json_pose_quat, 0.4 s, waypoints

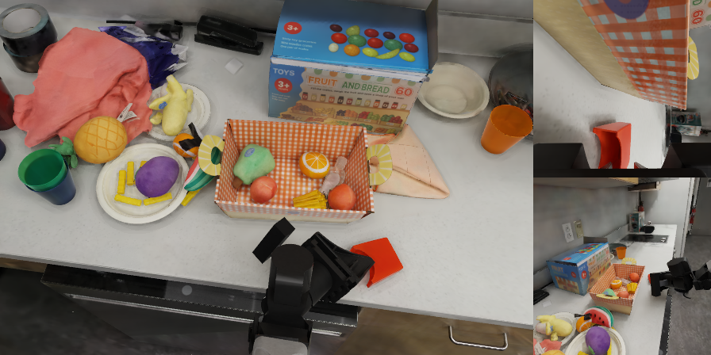R 427 -132 43, 75 -54 -38, 20 -37 91, 24. Camera 156 -1 769, 50 6 -86, 13 -99 0
{"arm": {"position": [0.427, -0.132, 0.043], "rotation": [0.469, 0.772, 0.309, 0.298], "gripper": 0.024}}

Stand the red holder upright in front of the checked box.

{"arm": {"position": [0.447, -0.156, 0.035], "rotation": [0.465, 0.771, 0.310, 0.305]}}
